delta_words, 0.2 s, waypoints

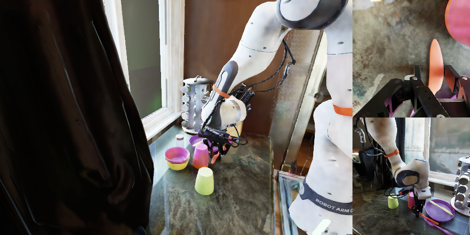R 202 519 716, 3 100 -4, -85 5 53, 40. Camera 534, 0 39 92, 100 0 0

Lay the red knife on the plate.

R down 8 away 8 tipaway 1 close 1
